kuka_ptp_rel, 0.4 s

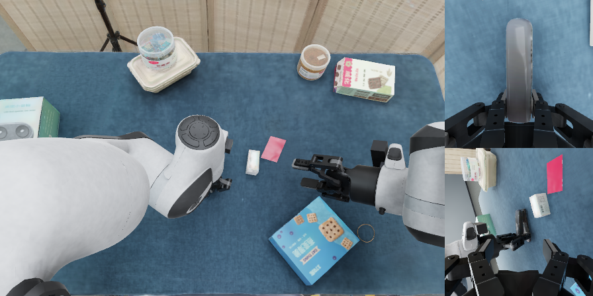R joints -30 3 18 -150 78 120 -95, 437 -168 160, 26 82 -52, -28 -45 -85, 66. L joints -16 20 -8 -141 7 159 -63, 427 52 26, -2 1 -100, -21 -98 0, 26. Camera 227 -2 827, 36 2 -93, 8 -100 1

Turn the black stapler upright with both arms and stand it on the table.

R: PTP_REL {A1 -0.81, A2 -5.26, A3 -0.40, A4 -2.63, A5 -8.70, A6 6.28, A7 9.42}
R: GRIP(65.6)
L: PTP_REL {A1 -0.33, A2 0.85, A3 0.36, A4 0.17, A5 0.20, A6 0.70, A7 -0.18}
L: GRIP(0.1)
